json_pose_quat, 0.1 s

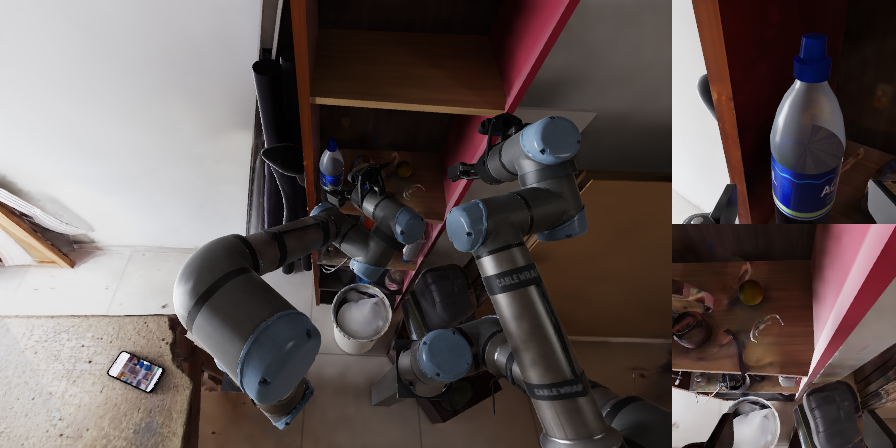R 376 -306 531, 47 0 -88, -1 -100 0, 88. L 457 11 409, 76 49 -42, 54 -84 0, 87. Camera -164 28 1165, 53 0 -85, 3 -100 2
{"right": {"position": [0.376, -0.306, 0.531], "rotation": [0.000, 0.970, -0.006, 0.243], "gripper": 0.088}, "left": {"position": [0.457, 0.011, 0.409], "rotation": [0.150, -0.810, -0.236, -0.516], "gripper": 0.087}}

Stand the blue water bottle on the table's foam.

{"left": {"position": [0.465, -0.009, 0.403], "rotation": [0.168, -0.790, -0.250, -0.534]}}
